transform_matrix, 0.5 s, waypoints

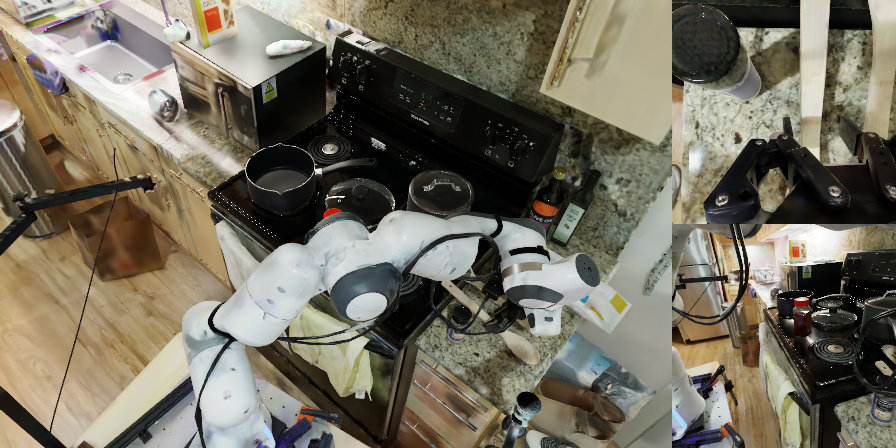R 517 -414 43, 6 37 -93, 99 -16 0, 52. Camera -278 -433 1167, 57 35 -74, 52 -85 0
matrix: 0.149 0.987 0.056 0.517 0.915 -0.159 0.371 -0.414 0.375 -0.003 -0.927 0.043; gripper: 0.052

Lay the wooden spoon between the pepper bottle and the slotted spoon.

matrix: 0.155 0.987 0.047 0.510 0.914 -0.161 0.373 -0.445 0.376 -0.015 -0.927 0.134
